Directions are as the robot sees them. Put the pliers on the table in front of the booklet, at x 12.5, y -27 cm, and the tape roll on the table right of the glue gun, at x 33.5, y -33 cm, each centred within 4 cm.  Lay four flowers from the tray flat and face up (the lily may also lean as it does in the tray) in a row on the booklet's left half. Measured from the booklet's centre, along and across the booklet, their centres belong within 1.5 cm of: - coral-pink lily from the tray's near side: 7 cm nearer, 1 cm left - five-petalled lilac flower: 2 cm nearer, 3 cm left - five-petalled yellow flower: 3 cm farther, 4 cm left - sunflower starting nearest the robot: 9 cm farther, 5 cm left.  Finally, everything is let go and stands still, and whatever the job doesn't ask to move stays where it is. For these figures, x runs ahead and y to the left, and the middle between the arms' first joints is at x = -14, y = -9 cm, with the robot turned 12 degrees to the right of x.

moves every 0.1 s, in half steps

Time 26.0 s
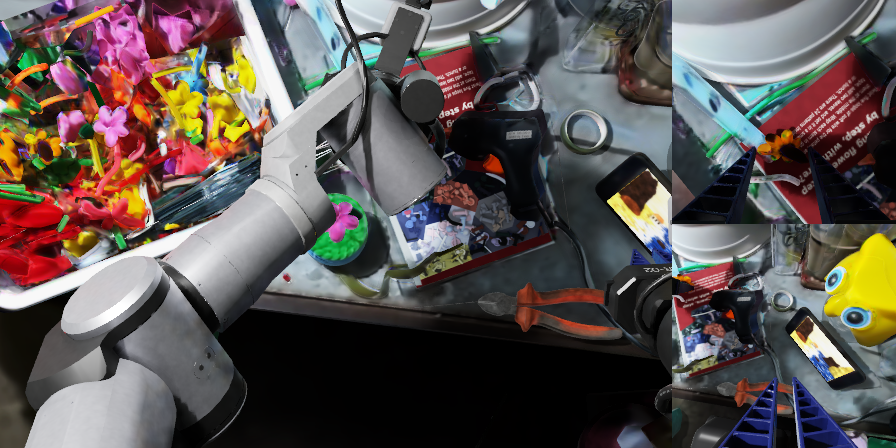C580 R576727283496582557600500506017e622672198 L515760331509590543594507466055e470672256

L500442502
L509406509
L516384512
L486386504498508500500
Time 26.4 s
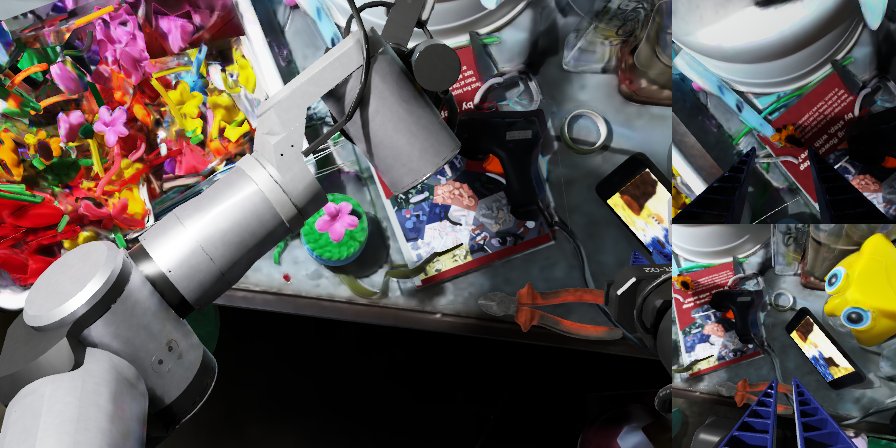C580 R576727283496582557600500506017e622672198 L515741331509590542593508465055e463670259

L452400488495514505500
L412436473493516511500
L400460462492520513500
L385486466488522518500
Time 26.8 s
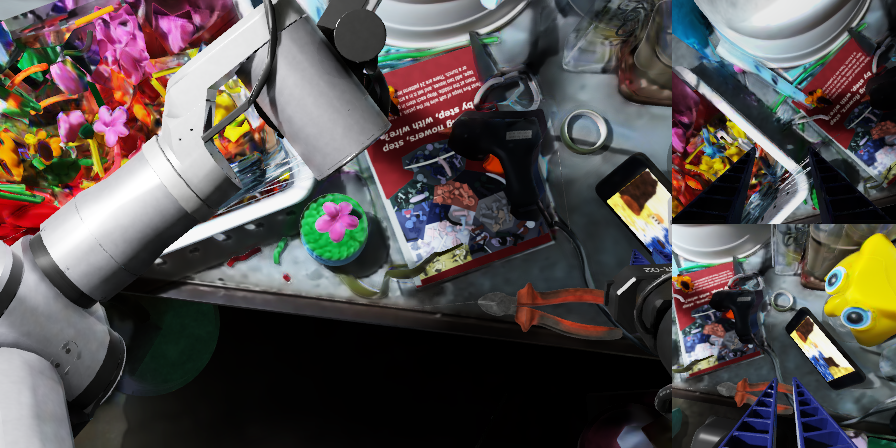C580 R576727283496582557600500506017e622672198 L496729325505594535586513452055e448666259

L386496478490526519500
L382518491489530526500
L383534503488532530500
L398540509489528526500
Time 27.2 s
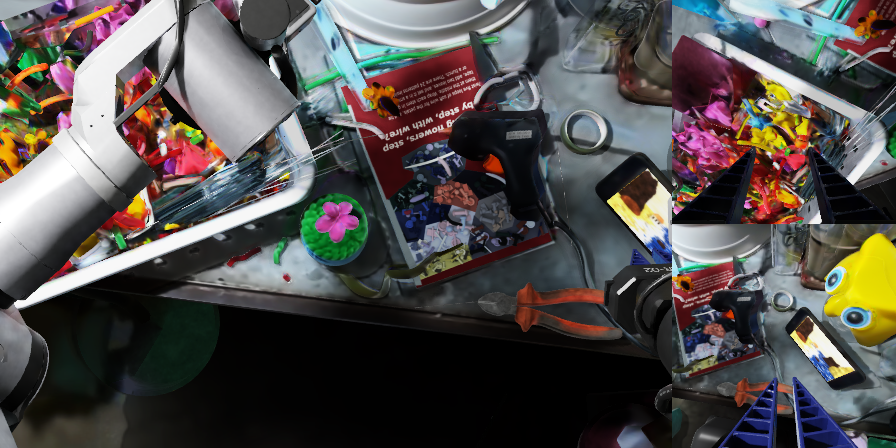C580 R576727283496582557600500506017e622672198 L472734324494596527569523432055e437661258

L413536513491524523500
L453520508496512513500
L488504503
hold
